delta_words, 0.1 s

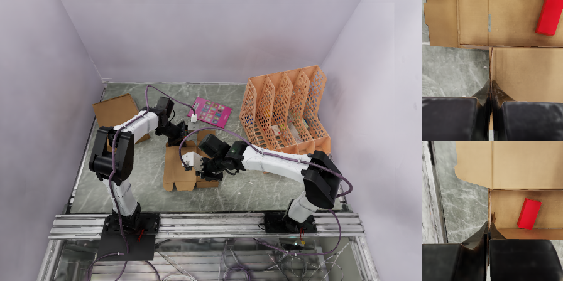R 17 848 343, -51 86 -3, -5 1 100, 1. L -81 871 510, 68 74 1, 3 -2 -100, 1. Camera 943, 3 85 52, 100 -4 0

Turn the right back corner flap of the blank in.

R right 0 close 1 L left 1 away 1 tipaway 0 close 1
